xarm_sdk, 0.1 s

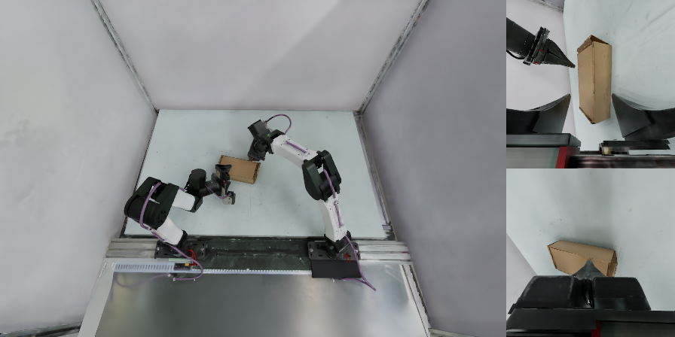R 404 29 77, 40 30 -87, -20 -89 -40, 0. L 316 126 63, 51 -78 -37, -46 11 -88, 88. Camera -179 2 985, 50 2 -87, 1 -100 -1
right.set_servo_cartesian([403.6, 29.1, 77.1, -155.1, -17.2, -20.6])
right.set_gripper_position(0)
left.set_servo_cartesian([315.7, 126.1, 63.3, -112.8, -17.5, -139.5])
left.set_gripper_position(845)

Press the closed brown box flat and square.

right.set_servo_cartesian([403.7, 30.1, 79.9, -154.7, -17.2, -21.0])
left.set_servo_cartesian([315.1, 126.0, 62.2, -113.1, -17.6, -139.4])
left.set_gripper_position(850)
